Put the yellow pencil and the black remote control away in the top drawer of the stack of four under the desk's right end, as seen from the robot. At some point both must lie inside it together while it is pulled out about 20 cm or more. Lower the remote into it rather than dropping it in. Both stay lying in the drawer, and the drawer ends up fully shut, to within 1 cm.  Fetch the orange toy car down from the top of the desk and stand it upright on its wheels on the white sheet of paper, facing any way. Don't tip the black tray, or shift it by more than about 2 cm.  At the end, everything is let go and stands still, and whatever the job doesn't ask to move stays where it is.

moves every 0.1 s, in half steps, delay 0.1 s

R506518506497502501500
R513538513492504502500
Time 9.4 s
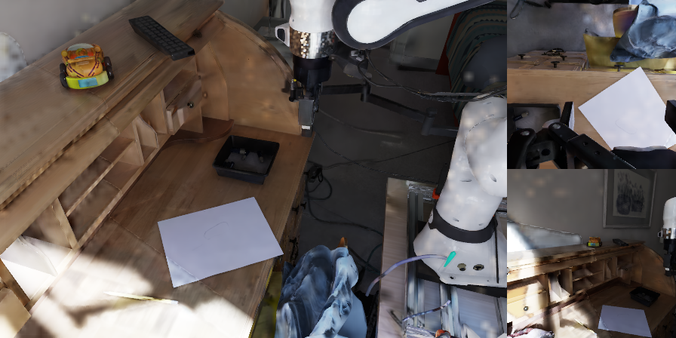C541 R531623423507600503474505404083e642537393

R525574525485510505490
R533602535479514508490
R543632544472516511483
R549648550469516511491
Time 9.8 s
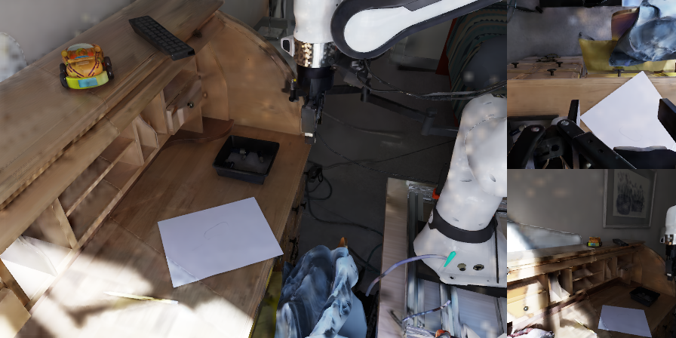C541 R535633427506600496468498405072e642537395

R548660551471514512484
R542664553474512515491
R532666554485510516493
R526668556491506518500
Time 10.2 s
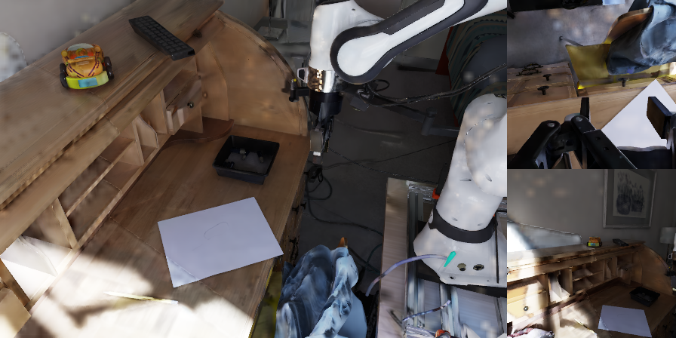C541 R542656435500598481462482409055e636535400

R518670561500500519500
R514672563505498518500
R510674567511494516500
R509678572518492513500
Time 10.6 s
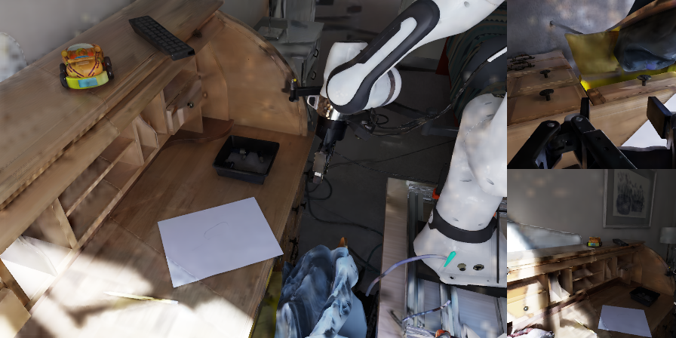C541 R545680442487597478462475411055e620534408

R511684580521490511500e217574544
R508692592525490513500e216606553
R505694593525488513500e236628566
R506698591525488513500e260644578
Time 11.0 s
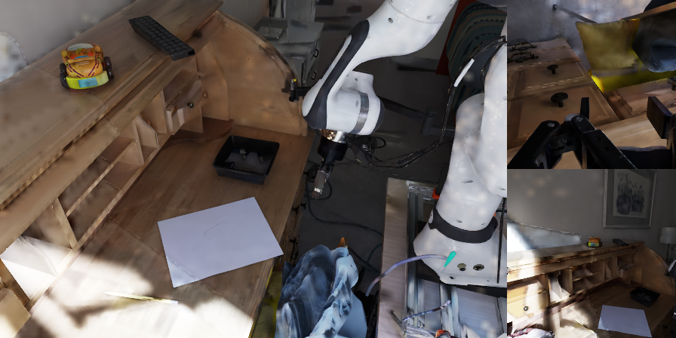C541 R546698448479596482465475410055e594538414

R508682581521490511500e299642579
R507662568518490509500e338632573
R502620549510492506500e388602557
R495574535505494503500
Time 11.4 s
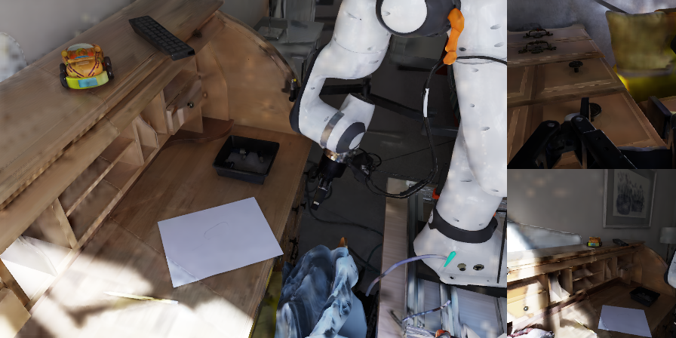C541 R548718457475596489468481407055e570551421

R487534520503496502500
R479508511504498505500
R481498504503498507500
R486494503
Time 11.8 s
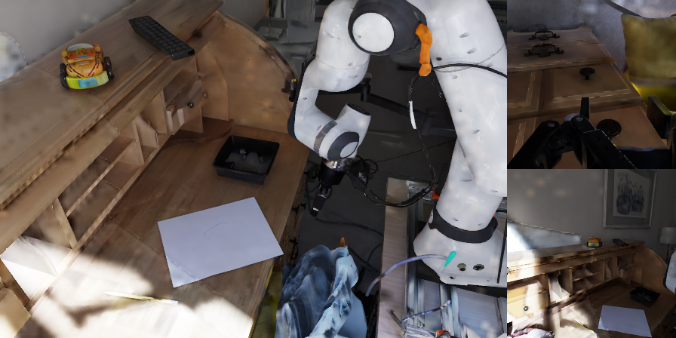C541 R548725460475596490470483406055e563559424

R493496503
R496496502
R497496501
hold
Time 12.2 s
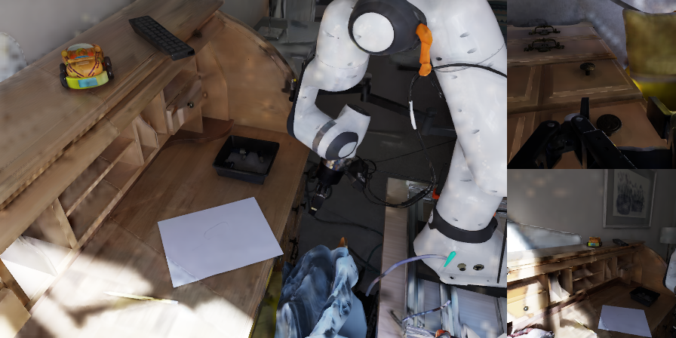C541 R547725460474596491471483406055e563559424

hold
R498496499
R498496499
R498496499
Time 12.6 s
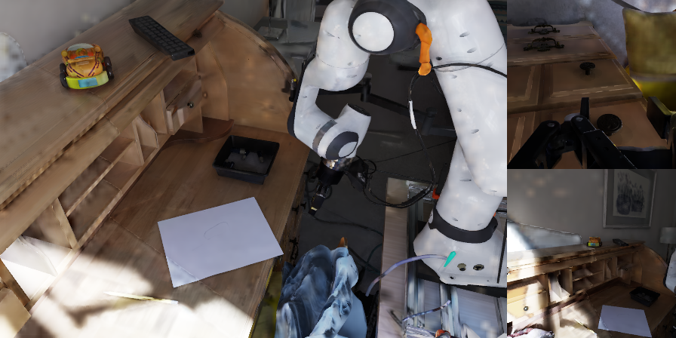C541 R547725460473596491471483406055e563559425

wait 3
R504500498
R504500498
R504500498
R504500498
R504500498
R502500497
hold
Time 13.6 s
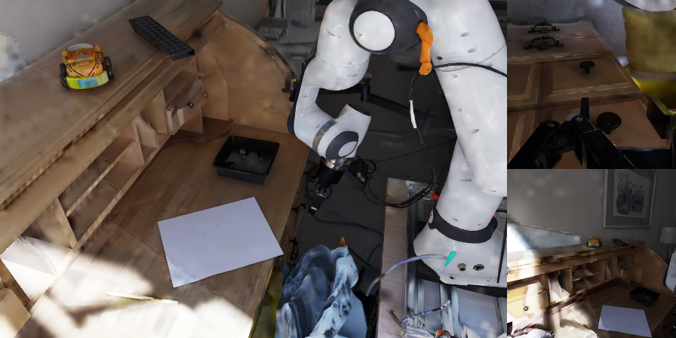C541 R547724460473596491471483406055e563559425

hold
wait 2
R489510503502500504500
R477522507504502509500
R466534512505502515500
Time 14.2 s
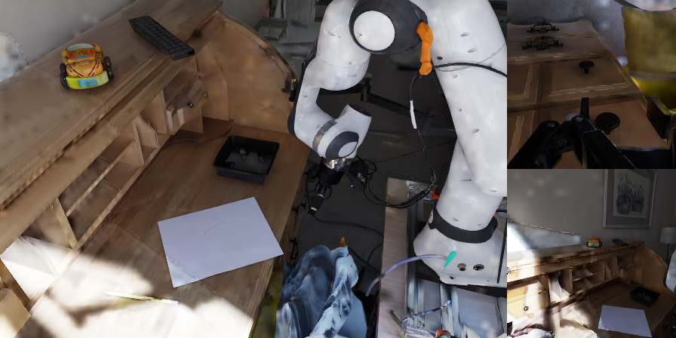C541 R546724460472596491471483406055e563559425

R459546519505502518500
R463552524506502513500
R470554526506502509500
R475550525504500505500
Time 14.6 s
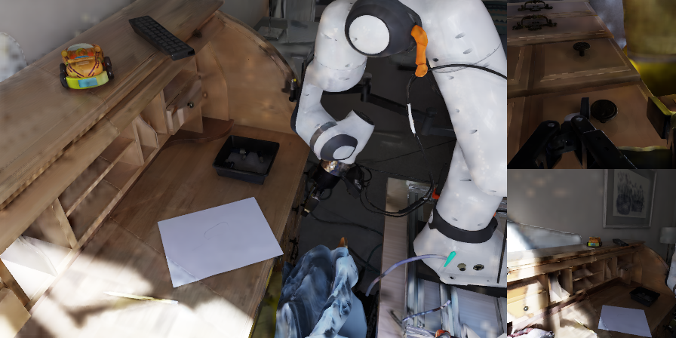C541 R540726460462592494470482406055e562561426

R474546522504500505500
R484538518
R490534515
R497528512501500498460
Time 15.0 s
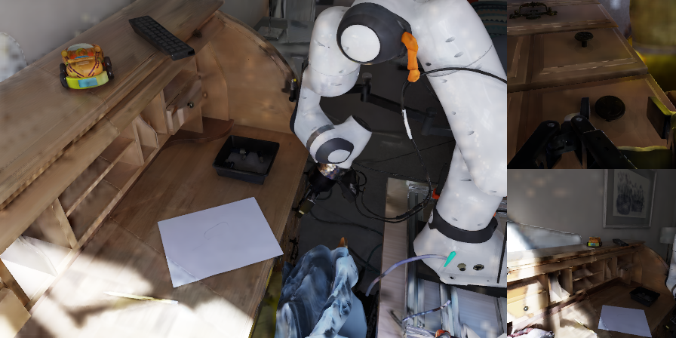C541 R537729462459591496470482406055e559564427

R500526512502498497460
R501524510500498496460
R502524508500498496460
R498524499499498497468
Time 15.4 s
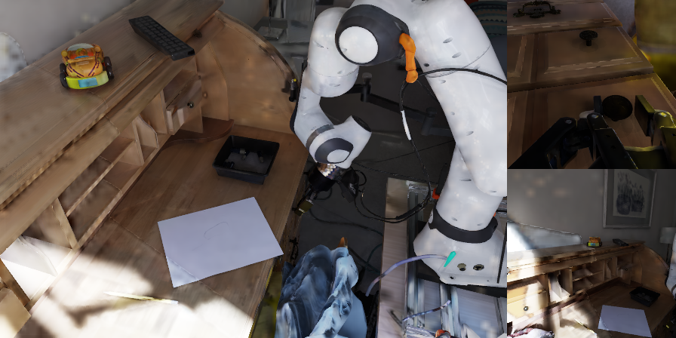C541 R537730463459591497470483406032e559565427

R498524499499498497469
R498524499499498497469
R498524499499498497469
R498524499
R498524499
R498524499
R498524499
R519524493498496492490
R540524485496496488490
R569524477494494480490
R598524467493494474490
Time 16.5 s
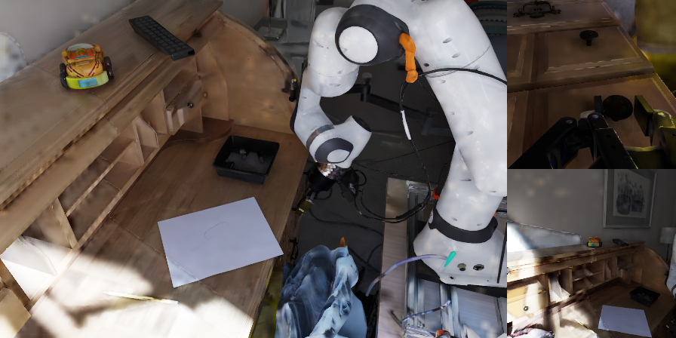C541 R537730464459591497470483406031e559565428

R625522458490492468490
R646522452489492465490
R654522450488492462490
R655522449490494460490
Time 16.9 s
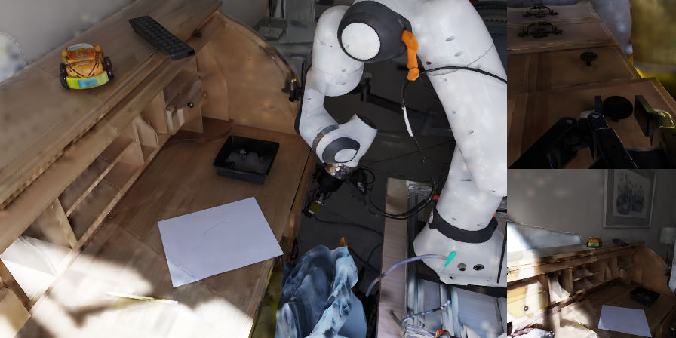C541 R546730461465593493471482406031e560563428

R642522455490494463490
R627522460491496466490
R598522467492496471490
R574522476493498477490
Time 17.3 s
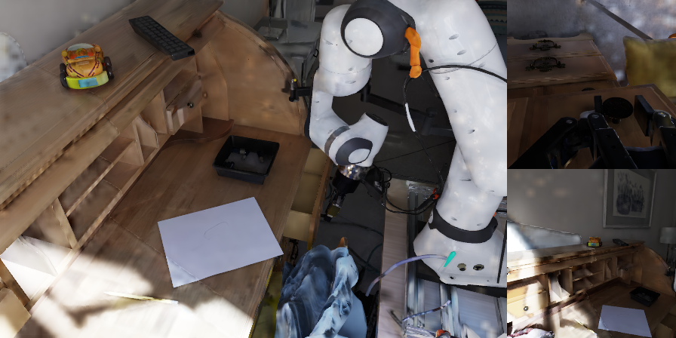C541 R560730456474596490471483406031e562562428

R557522481494498480490
R547522485495498482490
R545522486495498482490
R545522486496498483490
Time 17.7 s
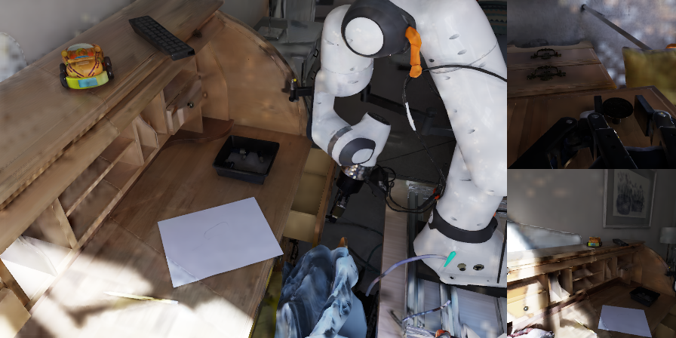C541 R562730455476597489471483406031e562562428

R543522484496498483490
R543522484496498483490
R545520486496498483519
R547516485496498483519
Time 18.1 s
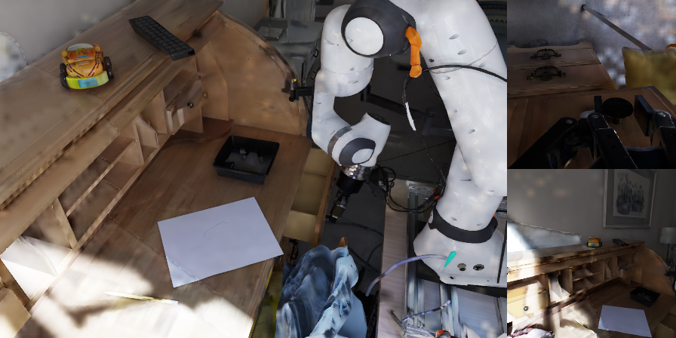C541 R562730455476597489471482406031e562562428

R545500486497498479516
R534482491499498476509
R510438504504498472492
R490396508509498468493
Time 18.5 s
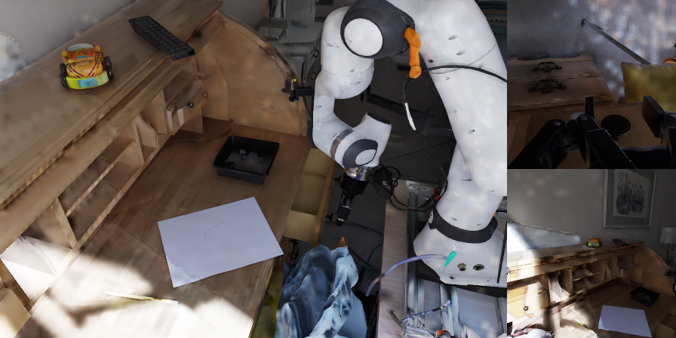C541 R568730454484598487472483406047e562561427

R477364509510498469482
R473344505513500472488
R475352503514502478482e648382411
R477366499512506481491e652396428
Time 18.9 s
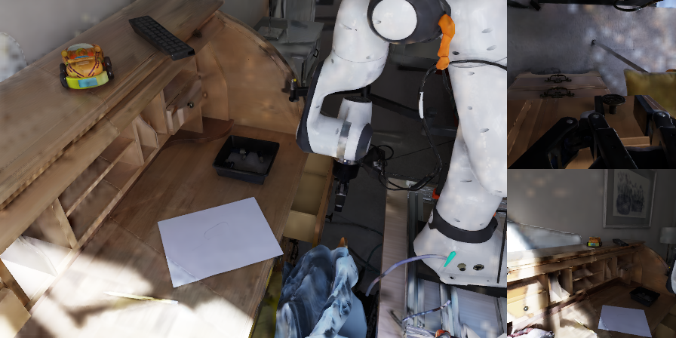C541 R565717457500599489473490404030e570551419

R465392499511506486489e627422445
R448414496509506489500e596446461
R429446496504508493494
R419472505505508496500
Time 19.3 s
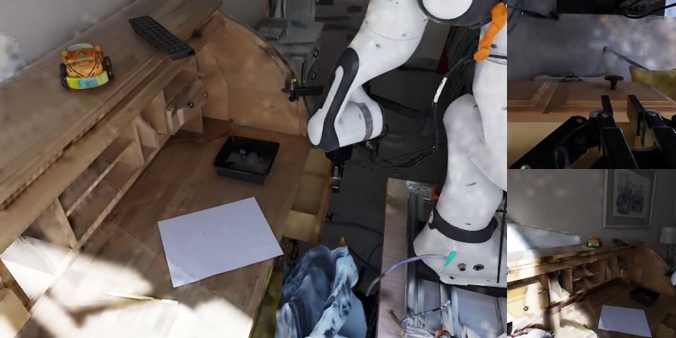C541 R561702459507600495473497404017e583541411

R429492519506506494500
R438502532507504493500
R452516531508502491500
R460528529508504491500
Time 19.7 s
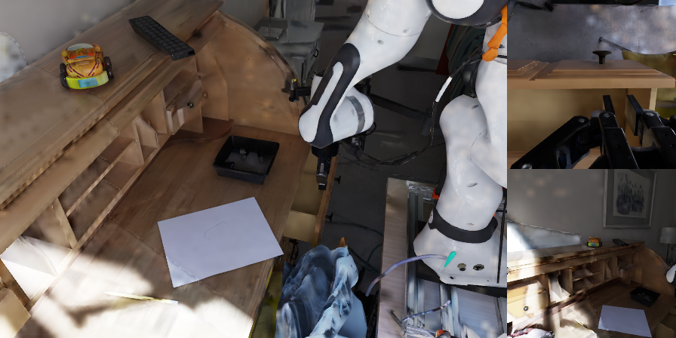C541 R551700459506600494472496404015e584541409

R473540528506504490500
R481548526505502492500
R487538525504500493500
R491526522506500494500
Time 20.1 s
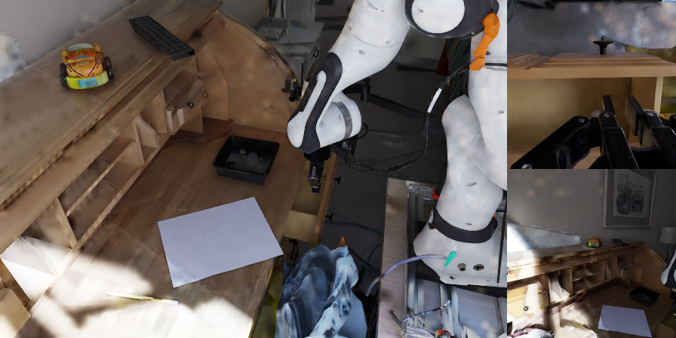C541 R547704460508600495470498405015e577544408

R492530521505500496500
R491538518
R491548518
R492556524505500496500
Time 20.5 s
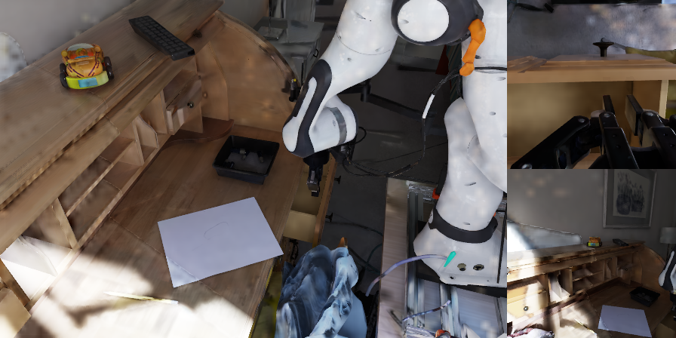C541 R547708459509599494470497405015e572547409

R494558525508498495500
R493558526508498495500
R494550525509498494500
R495542523508498495500
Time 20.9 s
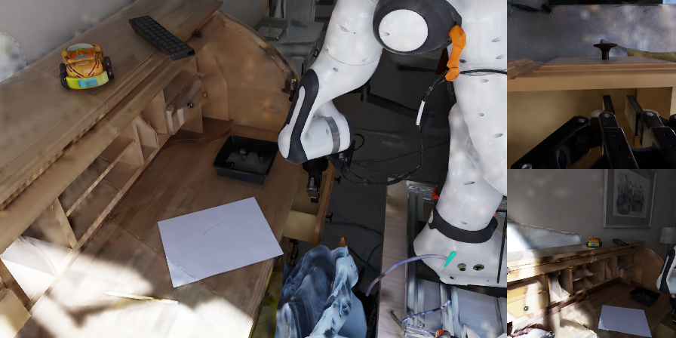C541 R548714459510599493470497405015e566552411

R499530521507498493500e468530506
R503524518506498494500
R516516512505498489500
R530510509502498485500
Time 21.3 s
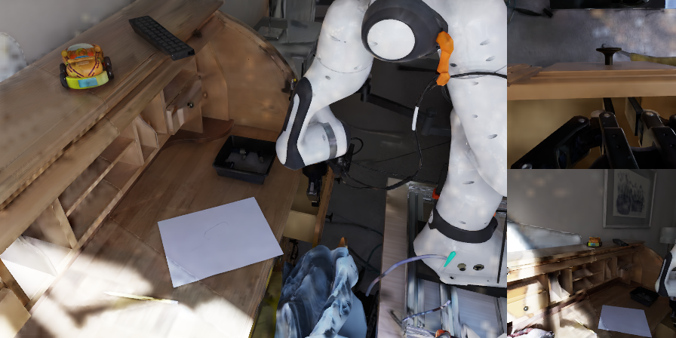C541 R549718459513599493470497405015e563555412

R551508501502500482500
R575506493499502478500
R597506485499502476500
R610506479500500474500
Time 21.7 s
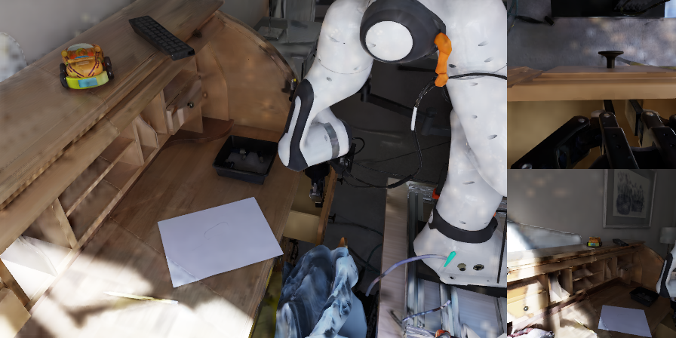C541 R553718459517598492471497404015e562555412

R615504475500500474500
R615504475500500474500
R604502478502500475500
R590500481501502477500
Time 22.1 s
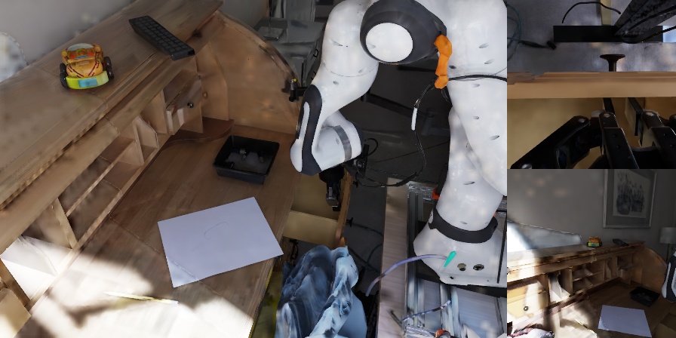C541 R566719455525596489471497404015e563555411

R578500485502502478500
R570500487501502479500
R554500494502500482500
R539500498502500485500
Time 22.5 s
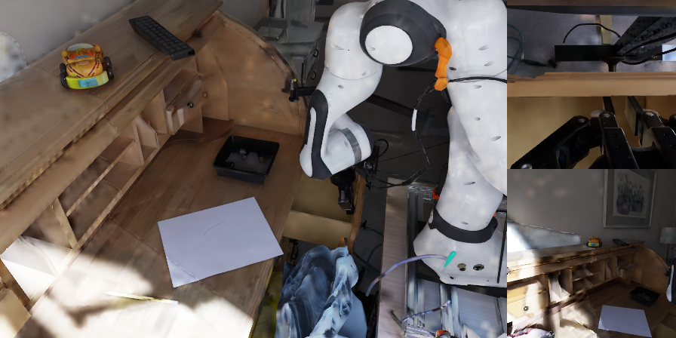C541 R575719452531594488471497404015e562555410

R528500501503500488500
R521498504505502489500
R518498505504502490500
R518498505504502490500
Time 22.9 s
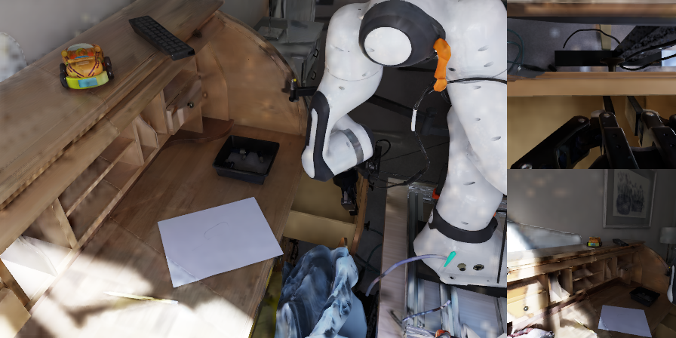C541 R577719452533594487471497404015e562555409

R518500505505500492500
R514502504504500493500
R510502504
R507502504
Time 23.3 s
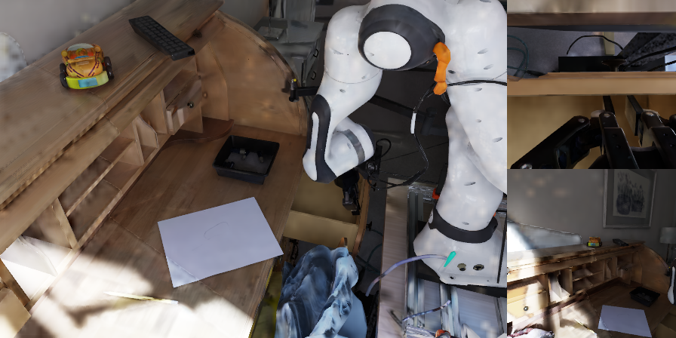C541 R579719452536593489471500404015e561556408

R502500504
R498500503
R496500502
R496500502
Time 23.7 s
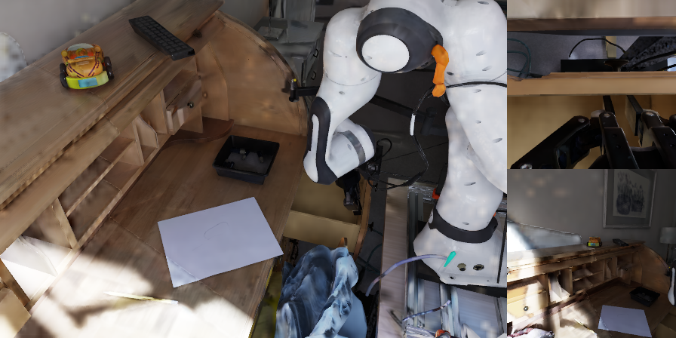C541 R580719452537592489470500404015e560556407

R496500502
R496500502
R496500502
R496500502
R496500502
R496500502
R496500502
R496500502
R496500502
R494500501
R494500501
R496500500
R496500500
R482492503
R468484506
R460472508501500503500
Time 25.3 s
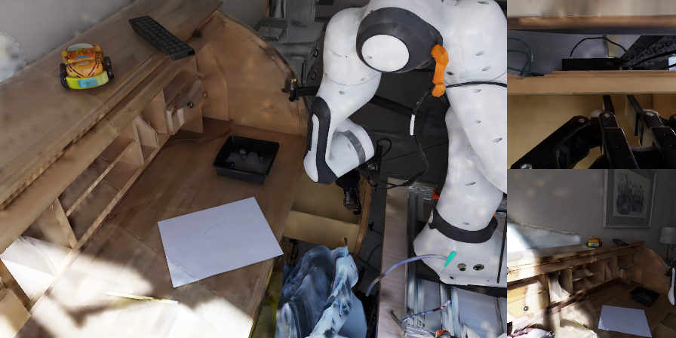C541 R579719453537592490471501404015e561556407

R455462505500504504500
R455448496498506506500
R456438487497506508500
R450414482499506513500
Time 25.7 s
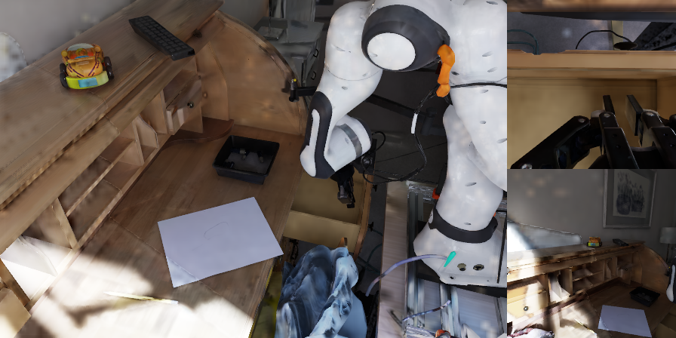C541 R574715457535593493473503404015e564553405

R442396475498506518500
R428392457499508521500
R413400436496510521500
R393430411494512517500
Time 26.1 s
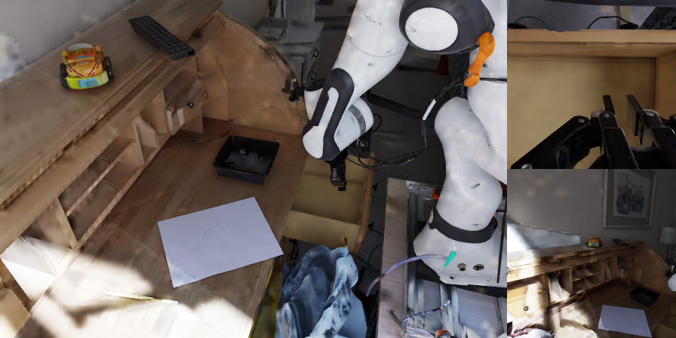C541 R565700460530595499473507404015e576544400

R377454399493514512500e574468506
R361470398497516505507e513494482
R346472410503516499507
R331474415508516495509
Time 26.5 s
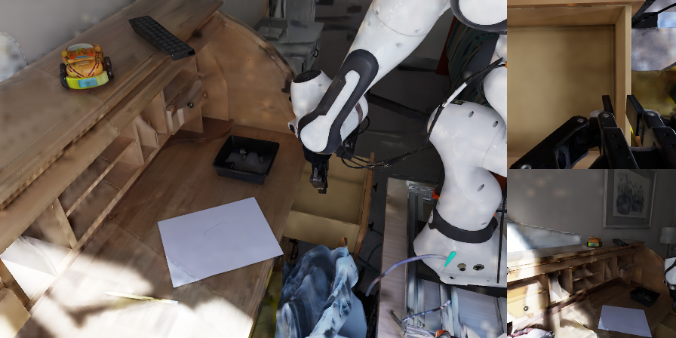C541 R547693448522598497469504405019e587539399

R327476417509518494500
R332480422511516493507e419550411
R336484423513514491505
R339486418510512495508
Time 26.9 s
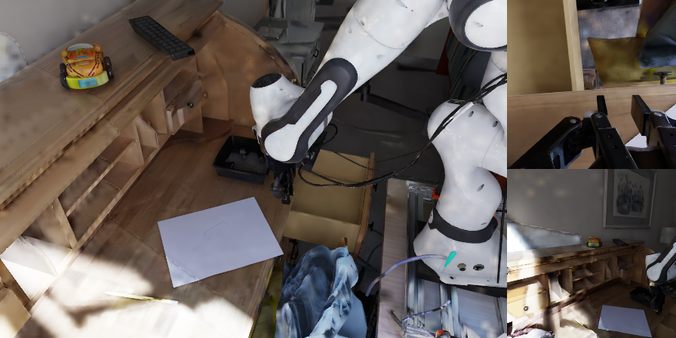C541 R521689434519598499463506407028e581542391

R339486410508508498500
R341486400508504503500
R343486392506500506500
R348486381504496509500e455548451
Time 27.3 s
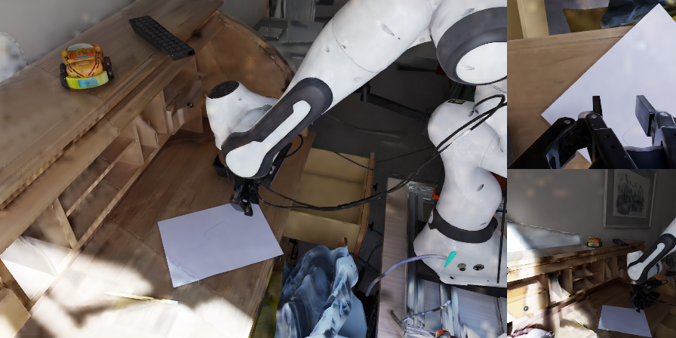C541 R497685421516599503461509408034e574548382

R354486372501492513500e461544457
R359484364499488516500
R362482363499486521500
R361482360498484525500
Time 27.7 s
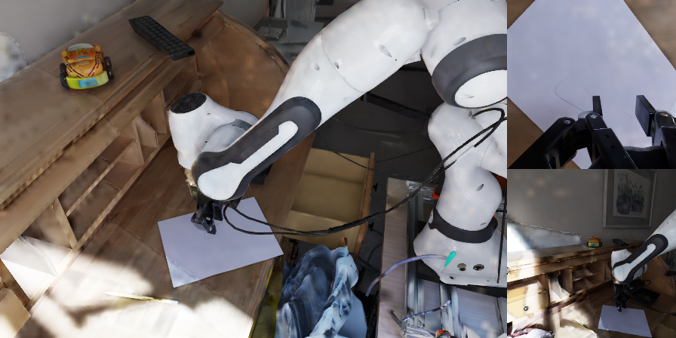C541 R475681403506600506467508406034e570553376

R360484358497482527500
R372490365498482525500
R381494373499484523500
R400508392500486519500
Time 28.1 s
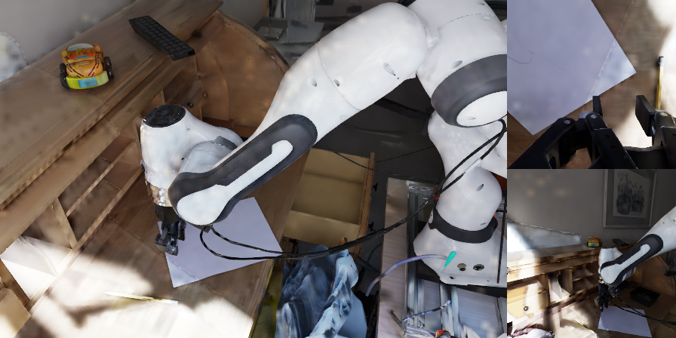C541 R456676385491600505476503403034e567557372

R414520408500488514500e462554471
R430544427498492511500e458558476
R440562441497494508500
R453572461
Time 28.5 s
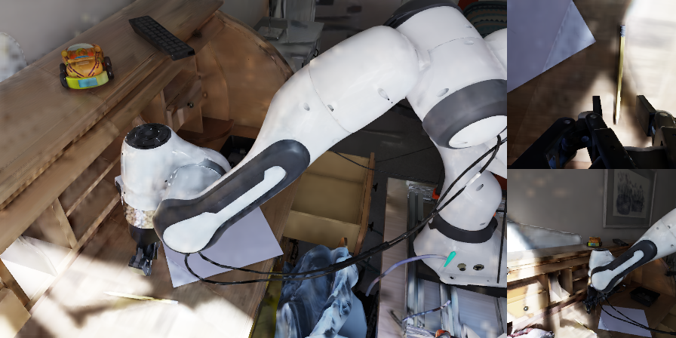C541 R444678373482598504483501401034e563563368

R464578470
R477558473
R484538476
R488520474
